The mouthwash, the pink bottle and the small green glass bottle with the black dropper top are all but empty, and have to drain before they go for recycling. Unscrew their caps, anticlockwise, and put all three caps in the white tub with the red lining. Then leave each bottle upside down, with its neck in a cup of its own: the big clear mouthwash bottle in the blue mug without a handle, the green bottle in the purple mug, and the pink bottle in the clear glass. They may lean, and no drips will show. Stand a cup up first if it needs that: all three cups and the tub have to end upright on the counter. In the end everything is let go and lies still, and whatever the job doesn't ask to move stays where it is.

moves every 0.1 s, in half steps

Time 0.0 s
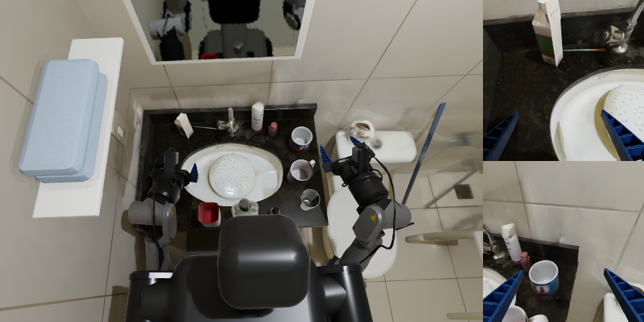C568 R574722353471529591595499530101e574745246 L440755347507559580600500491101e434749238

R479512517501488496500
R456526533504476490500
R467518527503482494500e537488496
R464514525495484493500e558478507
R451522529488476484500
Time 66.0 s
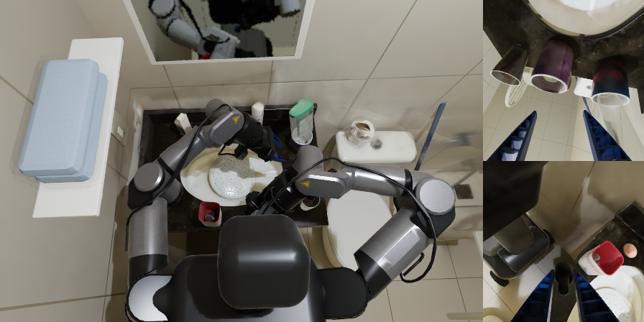C568 R500725285447577466428479566024e600666292 L532735348563577491489520597058e443687304

R476514510502502490490 L485484508500496490500e466496499
R450526518501502480490 L489484506502496488500e466498497
R456520511501500484490 L491492507503496494500
R457520517503500484490 L495492503501496494500
R451526527503502478490 L497490504501496492500
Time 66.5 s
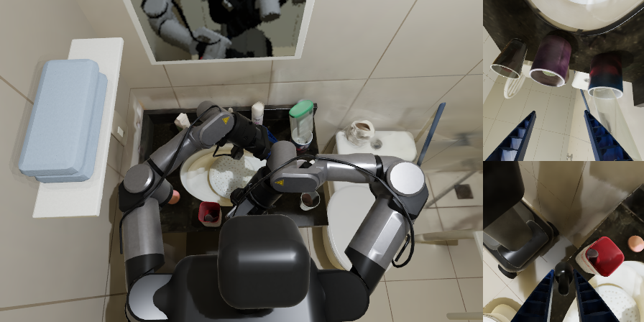C568 R490731289458585467427490568024e585666301 L529732349569572494487520597059e436687304

R441530529504502476490 L493490505501496492500
R460520520504500486490e431504525 L498492502501498494500
R462520522506502487490e434506518 L498492502501498492500
R459522528507504483490 L500492502502496490500
R457522526506502485490 L497492504501496492500
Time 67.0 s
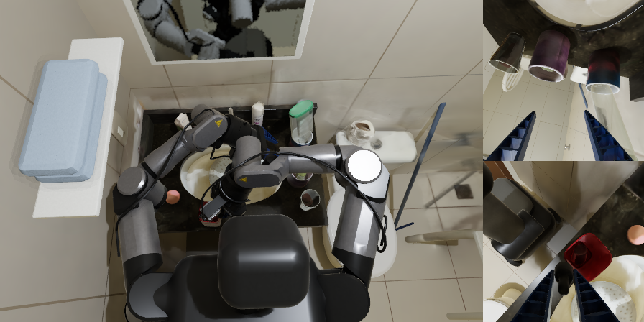C568 R479737296470591472428498570024e565666308 L528731349573568496486520597059e432690303

R466518523506504487490 L498492502501498492500
R479512515506502491490 L499492504503498494500
R482510509507502493490 L500496502
R484510510507504493490 L502496502
R483510507505504493490
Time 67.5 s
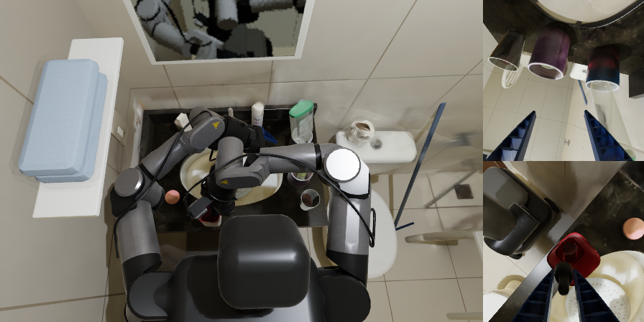C568 R474740299477595478431500572024e554664308 L528731349575566497486520597059e430691302

R487508508505504495490 L502496502
R491506507505502495490
R491506507505502495490
R491506505505502495490
R491506505505502495490
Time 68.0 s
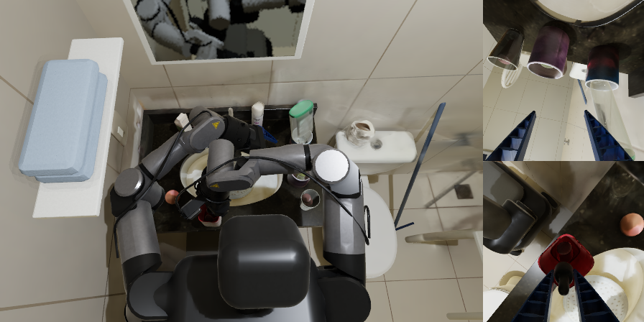C568 R471742300481596482432500574024e548664308 L528730349575566498486520597059e430691302

R493506505
R495502503
hold
hold
hold
R497528495
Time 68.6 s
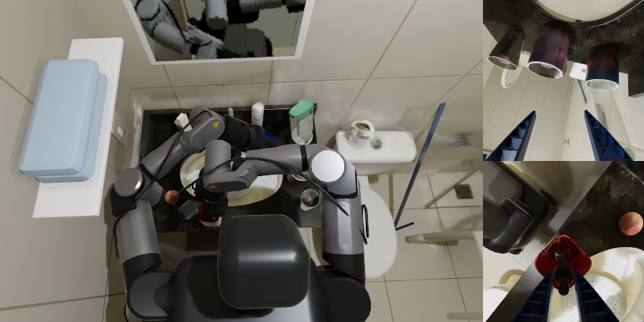C568 R470743301481597483433500574024e546664307 L528730349575566498486520597059e430691302

R491556491
R492560485
R494548487
R495534491
R497528493
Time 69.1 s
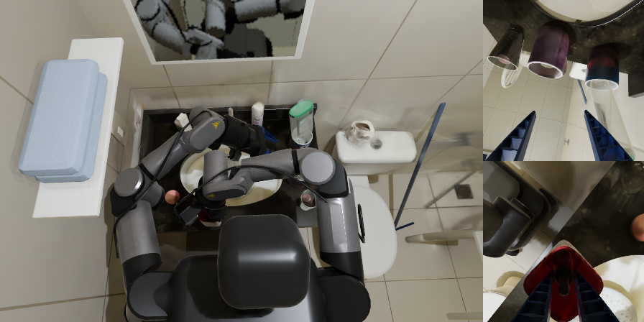C568 R468755299482597483432500574024e543669308 L528730349575566498486520597059e430691302

R497514495500500500514
R498506498500500500509
R498502500500500500506
R500502500
hold
